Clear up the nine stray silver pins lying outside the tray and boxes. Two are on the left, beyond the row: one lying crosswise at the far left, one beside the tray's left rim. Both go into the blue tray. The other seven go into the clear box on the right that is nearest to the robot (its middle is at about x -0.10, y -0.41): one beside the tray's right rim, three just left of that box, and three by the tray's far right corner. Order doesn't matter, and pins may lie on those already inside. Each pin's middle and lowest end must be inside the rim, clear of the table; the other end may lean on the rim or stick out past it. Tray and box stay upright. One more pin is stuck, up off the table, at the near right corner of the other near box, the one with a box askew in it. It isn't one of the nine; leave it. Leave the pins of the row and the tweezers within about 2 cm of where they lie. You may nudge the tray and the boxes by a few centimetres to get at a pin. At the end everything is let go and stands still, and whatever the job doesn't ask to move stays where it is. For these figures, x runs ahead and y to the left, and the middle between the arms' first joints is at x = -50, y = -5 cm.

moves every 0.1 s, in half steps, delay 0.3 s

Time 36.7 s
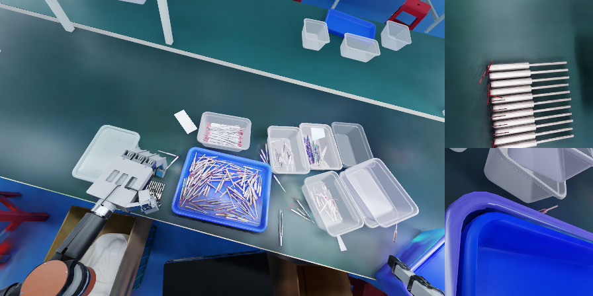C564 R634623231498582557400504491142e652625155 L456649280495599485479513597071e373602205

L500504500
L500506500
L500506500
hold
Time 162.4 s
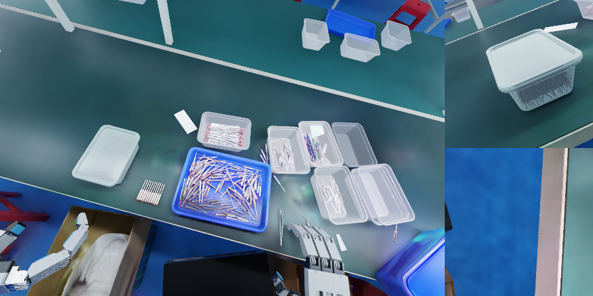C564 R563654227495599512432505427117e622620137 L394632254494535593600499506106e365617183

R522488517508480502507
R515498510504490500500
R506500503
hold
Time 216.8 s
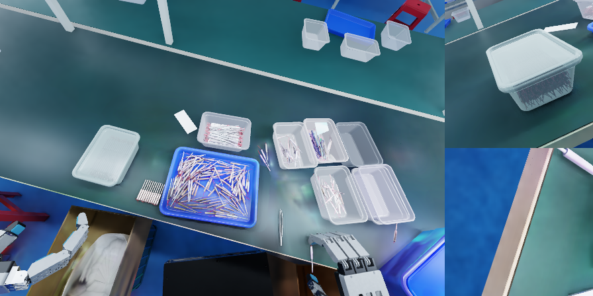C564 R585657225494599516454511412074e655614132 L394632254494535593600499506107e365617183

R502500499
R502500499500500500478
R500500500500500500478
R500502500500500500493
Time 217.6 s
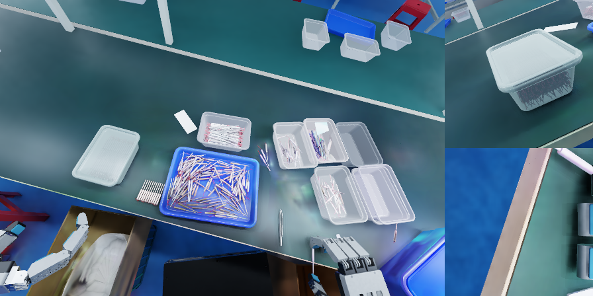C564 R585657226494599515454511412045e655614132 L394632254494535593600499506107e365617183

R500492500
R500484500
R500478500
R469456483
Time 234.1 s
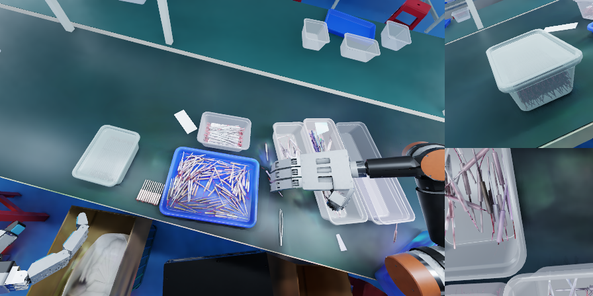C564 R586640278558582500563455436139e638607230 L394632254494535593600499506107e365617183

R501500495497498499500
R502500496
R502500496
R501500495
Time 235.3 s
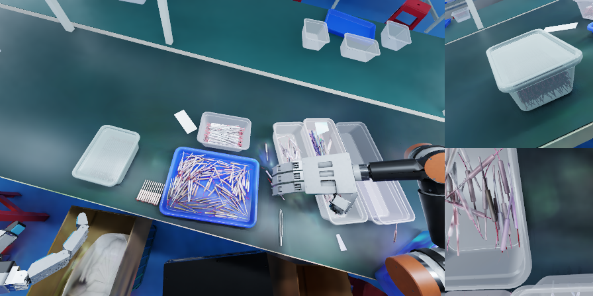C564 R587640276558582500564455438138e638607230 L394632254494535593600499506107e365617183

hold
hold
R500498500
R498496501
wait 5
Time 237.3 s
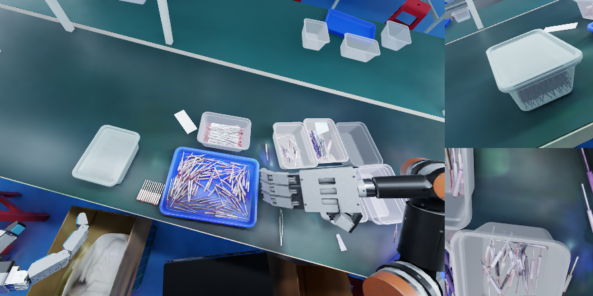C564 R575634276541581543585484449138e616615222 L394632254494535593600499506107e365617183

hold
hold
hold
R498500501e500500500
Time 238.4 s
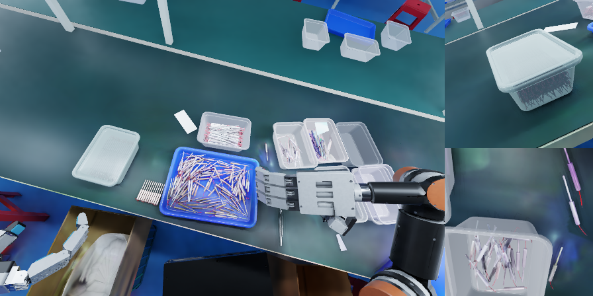C564 R569635278537582545583494444138e613619215 L394632254494535593600499506107e365617183

R464508505507516517500e504524456
R460506503506518518500e504524451
R458502499505518520500e504522449
R460500496504518523500e504522444
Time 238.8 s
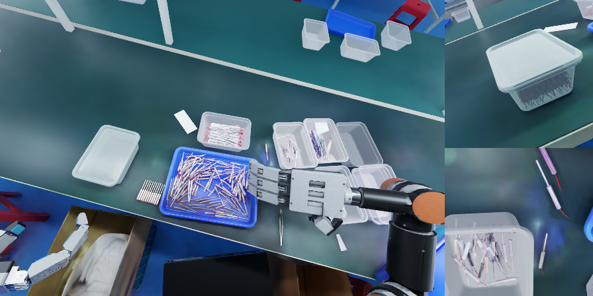C564 R561636279532583545575507435138e614623207 L394632254494535593600499506107e365617183

R464500494504520523500e504520440
R467498492503522524500e504518437
R470496488499524526500e503516435
R475496485496526525500e503512435
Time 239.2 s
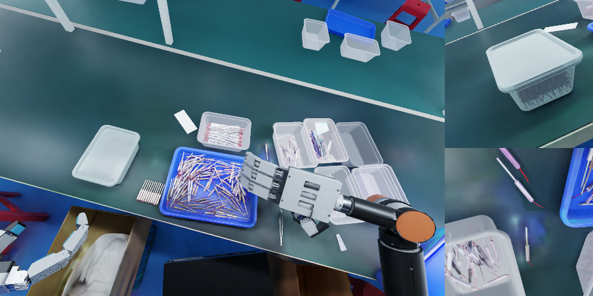C564 R553635279524586545562522425138e614627195 L394632254494535593600499506107e365617183

R480498482496526525500e504510432
R486498480494526525500e504506432
R491500477491528524500e502504433
R497502476491528524500e502500433
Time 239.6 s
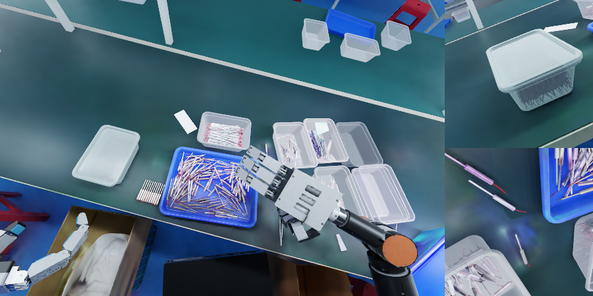C564 R548634277514591539540531414138e615630181 L394632254494535593600499506107e365617183

R503508473488528523500e503498435
R509512472484528521500e503494438
R512514470482528520500e500492442
R515516470483528519500e501490443
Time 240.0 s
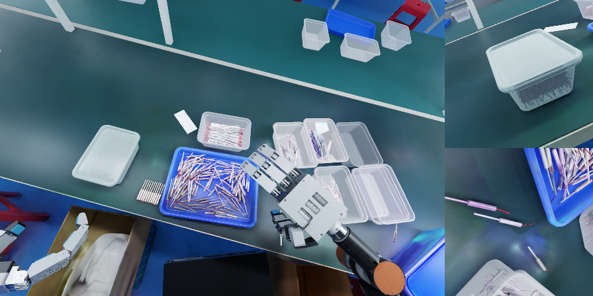C564 R548634272505595530515529405138e616630167 L394632254494535593600499506107e365617183

R518522468484526516500e502488445
R516526465480524514500e498486450
R514526464480522514500e496486454
R518524468485520509500e493486457
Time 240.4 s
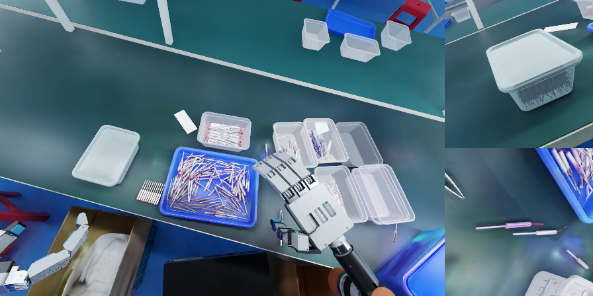C564 R552637267498598519493519402138e616628157 L394632254494535593600499506107e365617183

R520522472486518508500e497488464
R514520473486516508500e500490472
R512518477489512504500e499492479
R506512483492508502500e501494486
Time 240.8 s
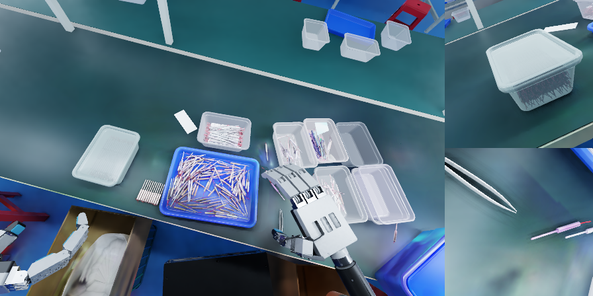C564 R556643260491599506476503403138e616626148 L394632254494535593600499506107e365617183

R504506491496506500500e499496491
R500502496e500498496
hold
hold
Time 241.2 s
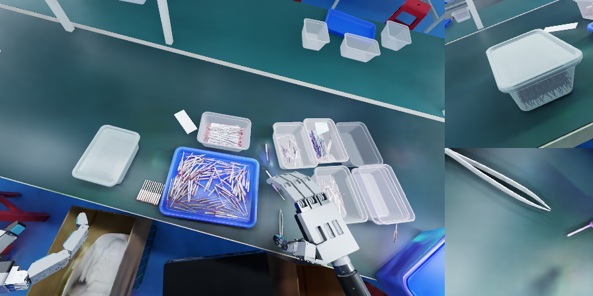C564 R558645257490599501470498405138e616624145 L394632254494535593600499506107e365617183

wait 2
R499492503492498502484
R500486504484496505484
R495494503484498512496e511514531
R493510504486498508500e540524544
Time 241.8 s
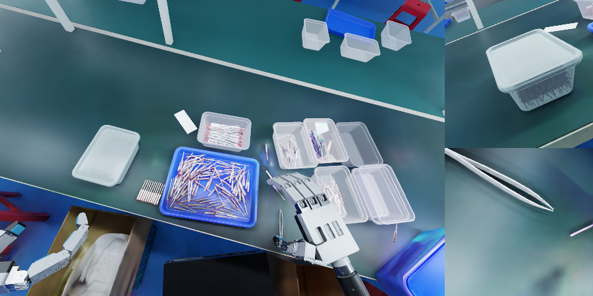C564 R558645257491600499471496404121e616625146 L394632254494535593600499506107e365617183

R500528507494498501500
R493534509
R491528517
R485512525e523518551
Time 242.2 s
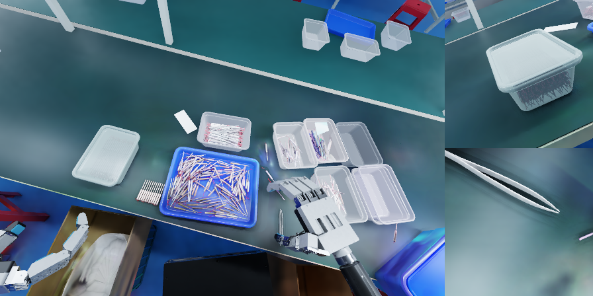C564 R557648258485598489473486405115e617627152 L394632254494535593600499506107e365617183

R494508513e543518544
R509512495
R512512488
R512508488e537504508
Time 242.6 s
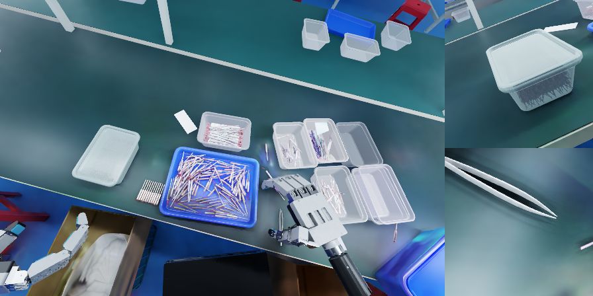C564 R555651261485598489472485405115e620628155 L394632254494535593600499506107e365617183

R515506486e547506512
R519506484
R516504476501516497500
R517504469501532497500
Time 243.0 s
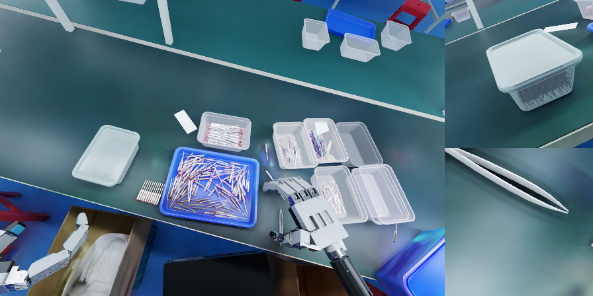C564 R558652258485598489473486405117e625628154 L394632254494535593600499506107e365617183

R512504465499534498500e484490472
R511504463499532498500e487492487
R507504465501532495500
R506506464502534492500
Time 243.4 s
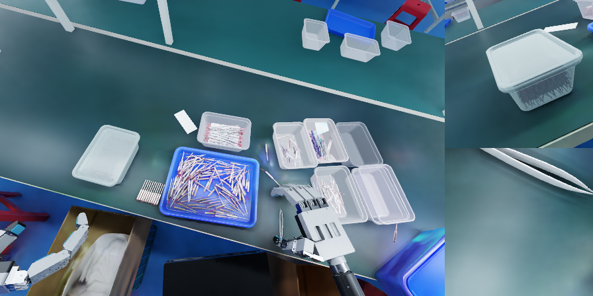C564 R561653252484598493452486413117e623626149 L394632254494535593600499506107e365617183

R510508462502526492500
R515508459501518490500e496498498
R512506470499510494500e512506512
R505502485
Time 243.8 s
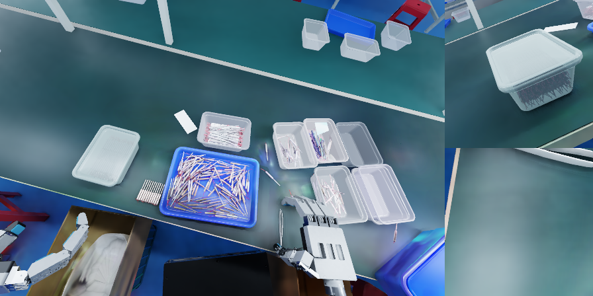C564 R564654244489599498434491426117e619625146 L394632254494535593600499506107e365617183

R502498496
R502494499
R500482500e508508518
R500474500e507510524
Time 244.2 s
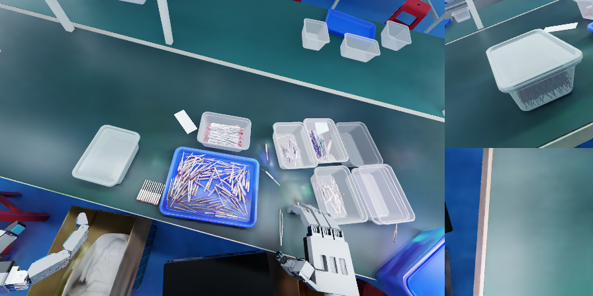C564 R565654241491600498432492427117e620625147 L394632254494535593600499506107e365617183

R495458508504492500505
R495446515507486500505
R495466519507482500507
R496492521507480500505
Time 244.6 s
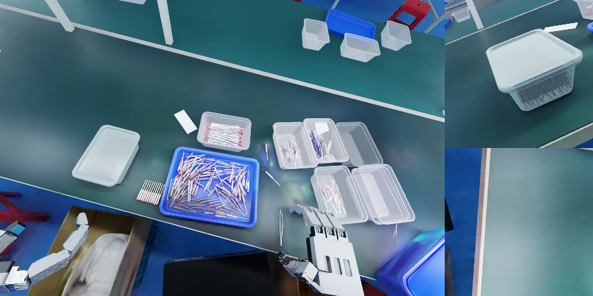C564 R565647242491600499434493425117e622626150 L394632254494535593600499506107e365617183

R501500513504490500500e533512529
R503500505e514506520
hold
hold
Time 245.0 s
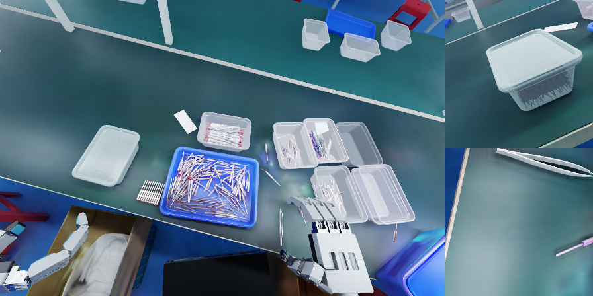C564 R565645245491600501442496419121e626627152 L394632254494535593600499506107e365617183

hold
R500502500500498500500e503500498
R500506500497494502500e508498490
R503510501493490504500e514496480
R504510500492484507500e519492473
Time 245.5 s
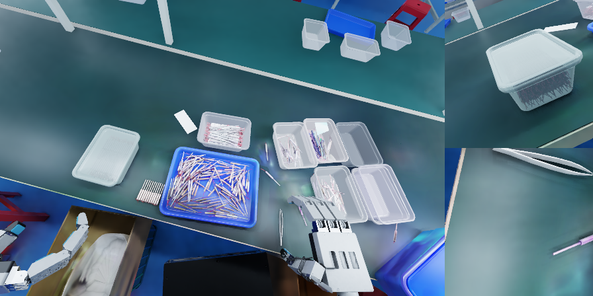C564 R564645245491600501443496418121e628627153 L394632254494535593600499506107e365617183

R506510499492482510500e525490467
R512506497493480511500e527488463
R515496494495478512500e529484459
R520490491498480513500e527482459
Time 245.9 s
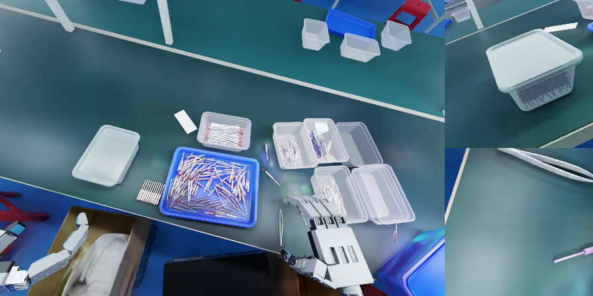C564 R565646245485599494455488412121e632626147 L394632254494535593600499506107e365617183

R523484488500482512500e526482461
R522480487502482511500e524482465
R521478488503484510500e519484470
R519482489503490505500e515488477
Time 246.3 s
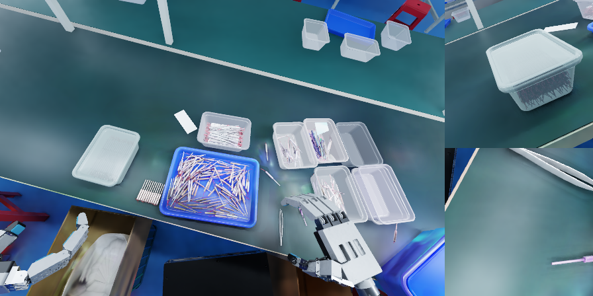C564 R568643243477597490470484406121e637623140 L394632254494535593600499506107e365617183

R512488493502494503500e509492488
R503496498e504498495
hold
hold
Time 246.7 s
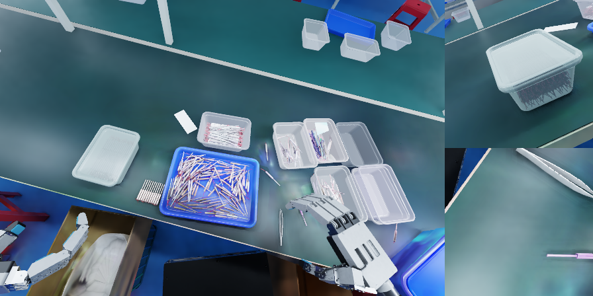C564 R571640241474596491478484404121e640620136 L394632254494535593600499506107e365617183

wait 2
R499530503500500500495
R499560505500500500495
R505552501
R507530496
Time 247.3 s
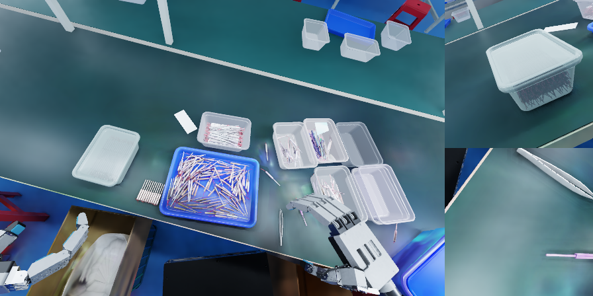C564 R570642241472596491478484404121e641620136 L394632254494535593600499506107e365617183

R505516488
R504512484
R504510484
R504508484
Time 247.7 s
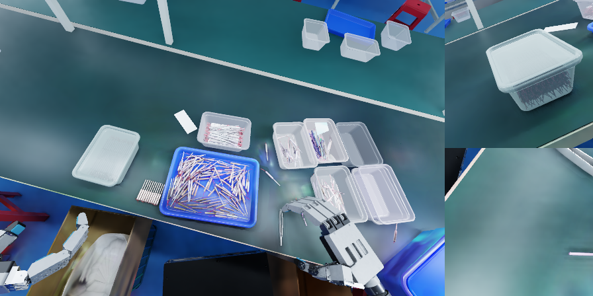C564 R572650240473596491478484404118e647620138 L394632254494535593600499506107e365617183

R505508481
R506508478
R496508465502514496500
R486508453504528495500
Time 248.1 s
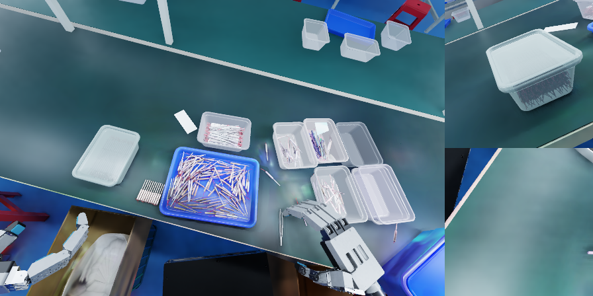C564 R573652236473596491478485404120e649618135 L394632254494535593600499506107e365617183

R477510446503530498500
R476510447503530498500
R474510448504530495500
R471510452503530494500
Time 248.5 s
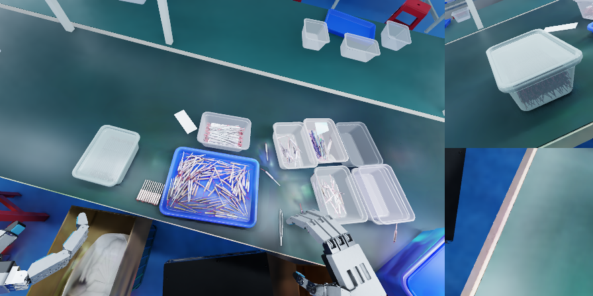C564 R570653227476597500459489410119e642614128 L394632254494535593600499506107e365617183

R471510455502530492500
R470512457503530489500
R470512457503526489500e424496510
R472510456501524490500e434502518
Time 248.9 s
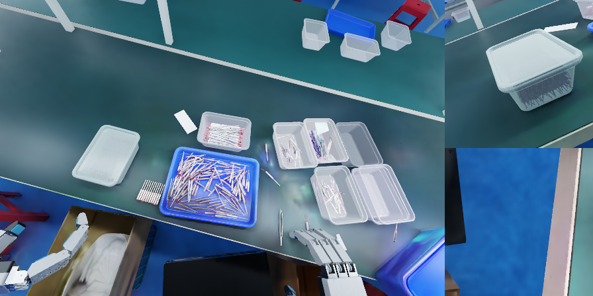C564 R565655217483598508438495422119e626611123 L394632254494535593600499506107e365617183

R479506473500514493500
R487502487
R497498495
R499496498e509516515
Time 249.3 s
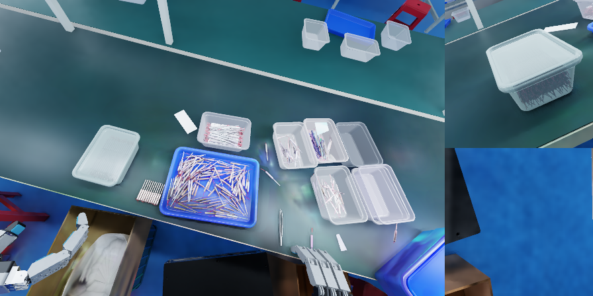C564 R561657210490599511428500431118e616610124 L394632254494535593600499506107e365617183

R500484500e512518516
R497470502
R529464518503490498488
R561462536506478494488
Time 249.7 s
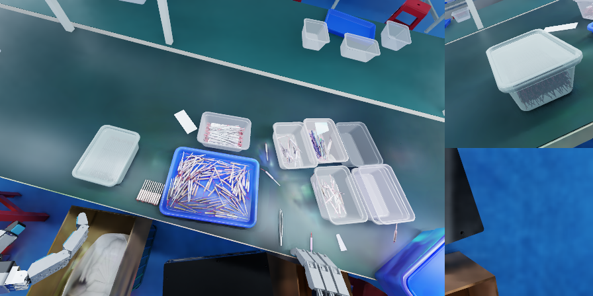C564 R561656210491599510428500431118e617611125 L394632254494535593600499506107e365617183

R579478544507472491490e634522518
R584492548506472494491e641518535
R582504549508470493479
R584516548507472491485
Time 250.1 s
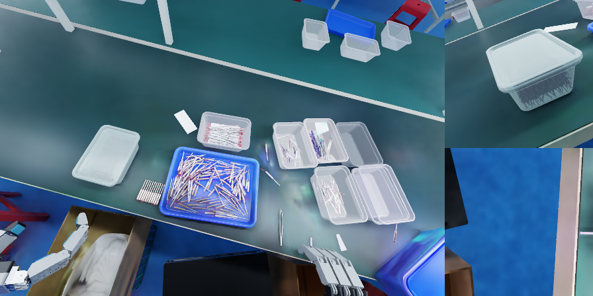C564 R571649216493599512438505422101e633612126 L394632254494535593600499506107e365617183

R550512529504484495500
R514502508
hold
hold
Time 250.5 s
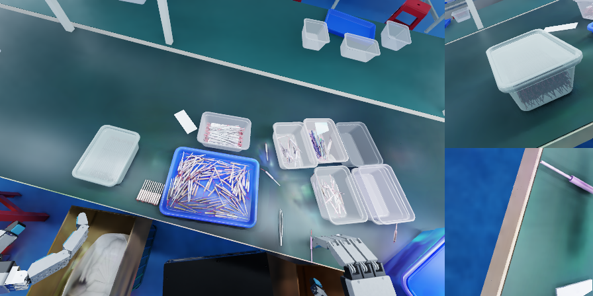C564 R586651225494599515453510412075e656614133 L394632254494535593600499506107e365617183

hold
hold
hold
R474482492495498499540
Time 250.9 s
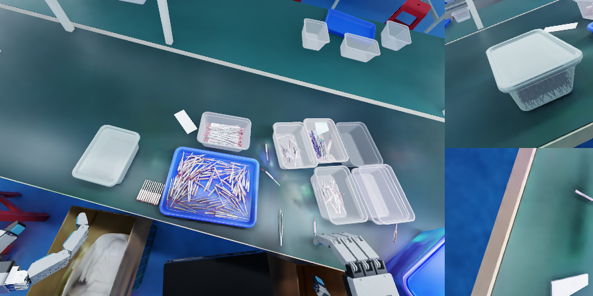C564 R586651225494599515453510412075e657613134 L394632254494535593600499506107e365617183

R447466485490494499540
R445492502490496503519
R455526522492496502500
R476536519
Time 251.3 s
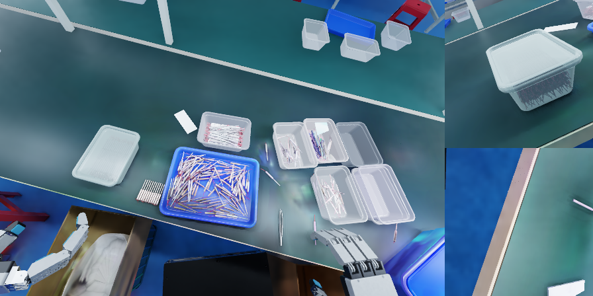C564 R580647223495599511455508411113e654614133 L394632254494535593600499506107e365617183

R495536508
R507526500
R511512498
R505510492
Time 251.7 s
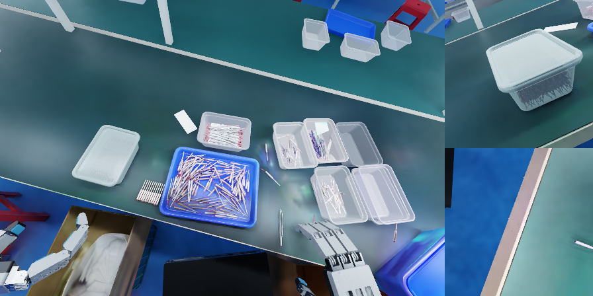C564 R575654226493599508457504410114e649617135 L394632254494535593600499506107e365617183

R499512487
R497510483
R497508483
R496508481
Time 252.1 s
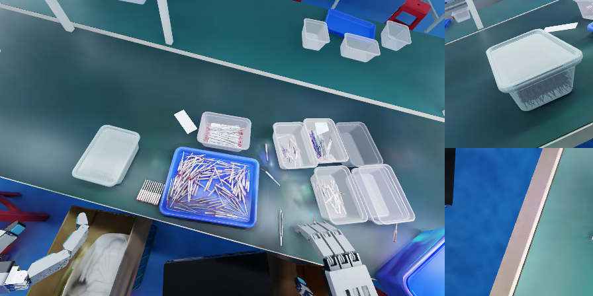C564 R576657225494599508457504410114e650617135 L394632254494535593600499506107e365617183

R496508477
R489502462498504504500
R482498450496506505500
R478498448496506505500
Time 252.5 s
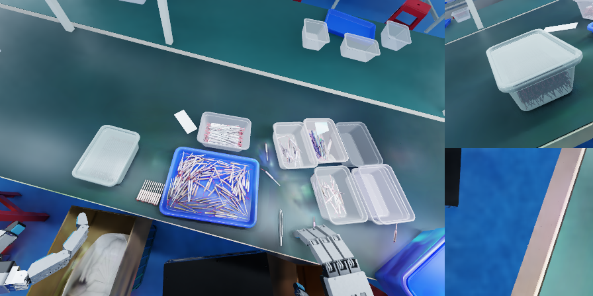C564 R575658221494599508457505410118e649616133 L394632254494535593600499506107e365617183

R478498448498506504500
R479498445
R479500445498504501500
R486502464
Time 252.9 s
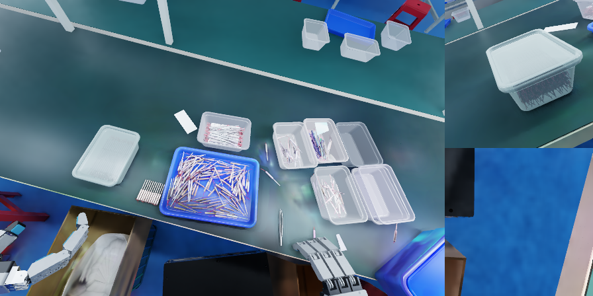C564 R571658210491599507452501412119e646613128 L394632254494535593600499506107e365617183

R493502483
R497498495
R499494498
R499482498
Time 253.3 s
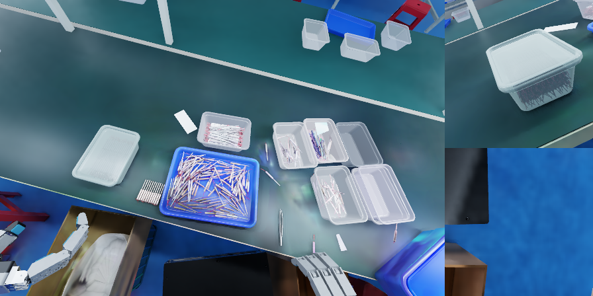C564 R568658202491599506451501413120e643611125 L394632254494535593600499506107e365617183

R499472498
R521466527503502498489
R543462556508504498488
R554474572508504498489
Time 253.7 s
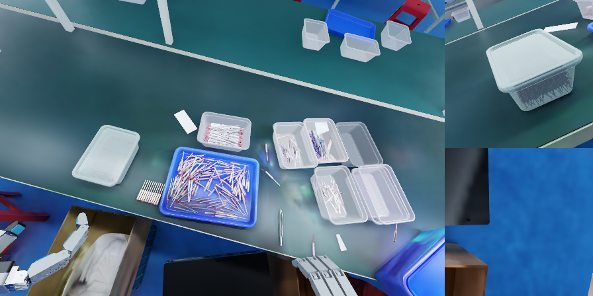C564 R569653203491599506450501413113e644611125 L394632254494535593600499506107e365617183

R558490578507504496491
R558504578510504497480
R557514576510504497485
R534510542505502497500
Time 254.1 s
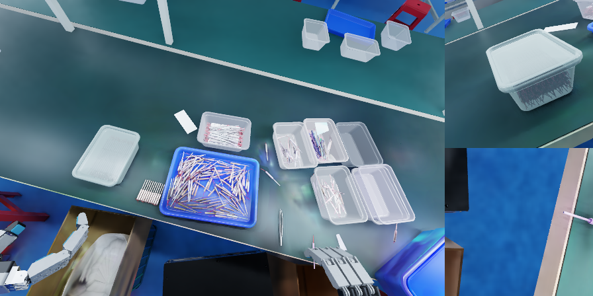C564 R578649216493599511448506415091e648612127 L394632254494535593600499506107e365617183

R509502511
hold
hold
hold
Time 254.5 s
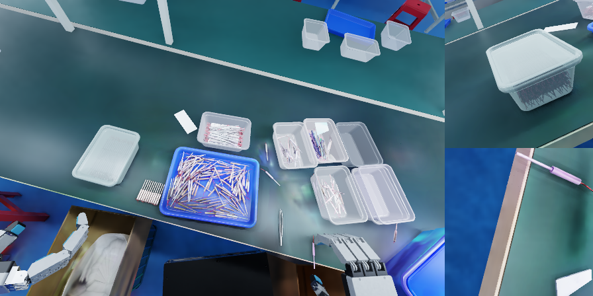C564 R585651225495599515447510416075e653614132 L394632254494535593600499506107e365617183

R501502502
R502502503
R502504503500498500500
R502504503
R504504502500496500500
R504504502
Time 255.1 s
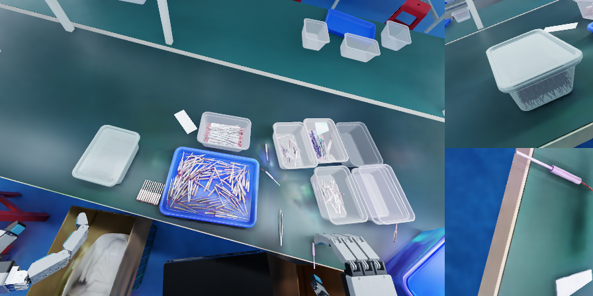C564 R586651226495599515448510415075e653615133 L394632254494535593600499506107e365617183

R502504503500498500500
hold
R502502503500498500500
R504504502500496500500
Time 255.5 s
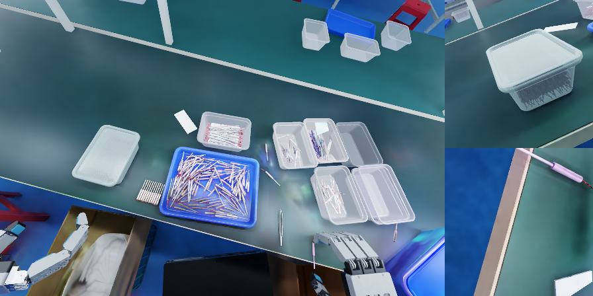C564 R586652226494599515450510414075e655615134 L394632254494535593600499506107e365617183

R504504502
R502504503
R502504503500498500500
R502504503500496500500
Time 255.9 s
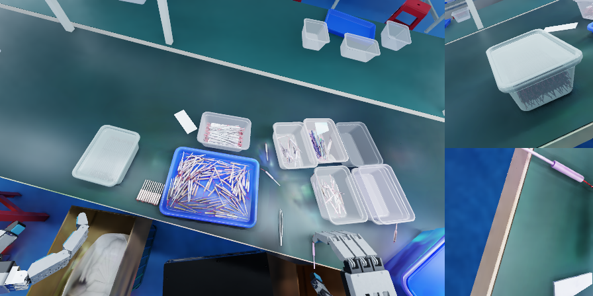C564 R586653227494599515451510413075e657615135 L394632254494535593600499506107e365617183

R502502503
R502502503
R501504502
R503506501
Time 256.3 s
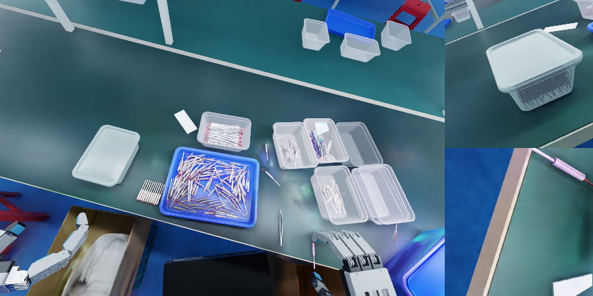C564 R587653227494599515453510412075e658615136 L394632254494535593600499506107e365617183

R501506502
R500504500
R500504500
hold
